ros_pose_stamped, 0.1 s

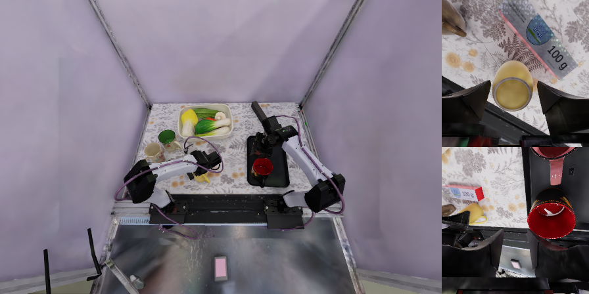R 233 -156 194, 28 27 -92, -21 -92 -33, 46. L 193 149 84, 48 32 -82, 56 -83 0, 86. Camera -181 11 972, 51 1 -86, 1 -100 -1
right_pose: {position: {x: 0.2326, y: -0.1556, z: 0.1941}, orientation: {x: -0.971, y: 0.128, z: -0.126, w: 0.155}}
right_gripper: {position: 0.0459}
left_pose: {position: {x: 0.1926, y: 0.1492, z: 0.0835}, orientation: {x: -0.912, y: -0.278, z: -0.288, w: 0.088}}
left_gripper: {position: 0.0864}

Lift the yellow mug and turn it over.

right_pose: {position: {x: 0.2506, y: -0.1375, z: 0.2385}, orientation: {x: -0.939, y: 0.126, z: -0.140, w: 0.286}}
right_gripper: {position: 0.0461}
left_pose: {position: {x: 0.1925, y: 0.1490, z: 0.0835}, orientation: {x: -0.912, y: -0.278, z: -0.287, w: 0.089}}
left_gripper: {position: 0.0872}
